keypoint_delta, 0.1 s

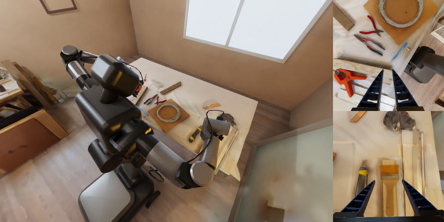R 316 757 429, 27 90 34, 82 -2 -58, 77. L -255 686 771, 34 94 -3, -7 0 -100, 23. Camera 825, 0 76 66, 100 0 0

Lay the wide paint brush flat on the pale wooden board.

R466455486503490517511491513 L500500500500500496500500505
